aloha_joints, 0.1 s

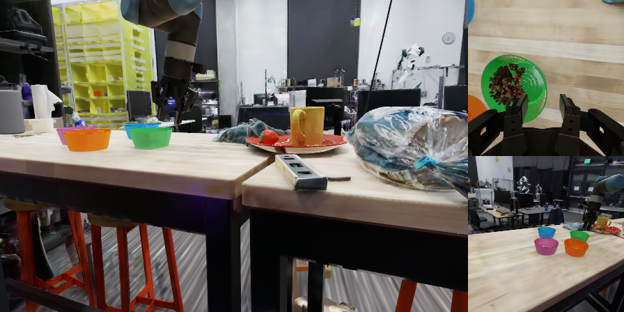R joints -208 -74 111 -119 -78 -32, 526 -72 85, -2 24 -97, 6 -97 -24, 42. Camera -182 -552 131, 91 37 -19, 38 -93 -1
[-3.631, -1.290, 1.935, -2.085, -1.370, -0.564, 0.49]

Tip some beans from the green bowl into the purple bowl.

[-3.634, -1.367, 1.861, -1.942, -1.371, -0.567, 0.65]
